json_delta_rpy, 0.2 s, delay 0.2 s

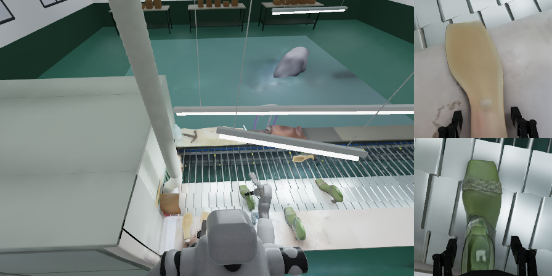R 482 -247 94, 37 9 -93, 24 -97 0, 71. L 231 111 23, 59 -14 -80, -23 -97 0, 65. Camera -95 79 1362, 68 0 -74, -2 -100 -2

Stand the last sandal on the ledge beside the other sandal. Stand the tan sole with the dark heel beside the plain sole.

{"right": {"position": {"x": 4.2, "y": 3.9, "z": -19.7}, "rotation": {"roll": -0.9, "pitch": 3.4, "yaw": -0.8}, "grip": 1.00}, "left": {"position": {"x": 5.1, "y": -0.6, "z": 22.3}, "rotation": {"roll": 0.0, "pitch": -1.2, "yaw": -0.1}, "grip": 0.92}}
